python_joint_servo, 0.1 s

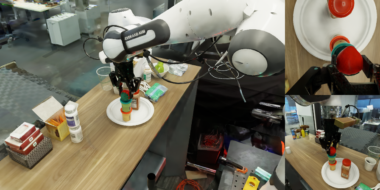R joints 33 30 -44 -98 21 116 -109, 646 -56 140, -2 -2 -100, -100 -1 2, 41. Camera 201 630 702, 39 -72 -57, -88 -47 0
arm.servo_j([0.570, 0.517, -0.769, -1.705, 0.364, 2.029, -1.905])
arm.gripper.move(0.041)

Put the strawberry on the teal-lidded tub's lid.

arm.servo_j([0.560, 0.520, -0.757, -1.715, 0.388, 2.062, -1.928])
arm.gripper.move(0.062)
